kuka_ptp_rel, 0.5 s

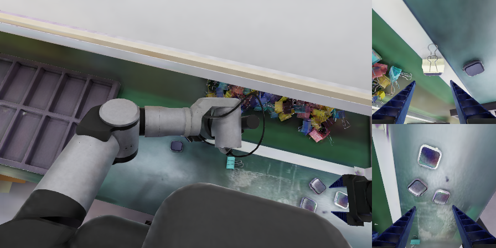R joints -4 -52 -12 -101 -62 100 -5, 258 -412 92, -1 9 -100, -99 -16 0, 71. L joints -71 16 -73 -71 48 91 138, 397 57 47, 16 26 -95, -85 53 0, 68. Camera 130 26 876, 31 8 -95, 25 -97 0

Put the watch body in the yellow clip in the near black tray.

R: PTP_REL {A1 4.81, A2 -1.47, A3 1.09, A4 0.12, A5 -4.56, A6 -6.82, A7 6.37}
R: GRIP(70.2)
L: PTP_REL {A1 -0.53, A2 -1.12, A3 -5.10, A4 5.57, A5 2.19, A6 -6.34, A7 0.11}
L: GRIP(67.7)
